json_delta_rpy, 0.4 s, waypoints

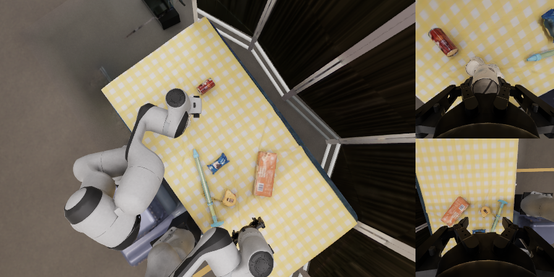R 334 -246 309, 1 -1 -100, -100 -3 -1, 85. L 366 306 139, 0 1 -100, -52 -85 -1, 60. Camera 368 93 1297, 2 4 -100, 85 -52 0

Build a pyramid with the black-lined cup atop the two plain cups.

{"left": {"position": {"x": 1.4, "y": 0.3, "z": -9.1}, "rotation": {"roll": 0.0, "pitch": -0.2, "yaw": 0.0}}}
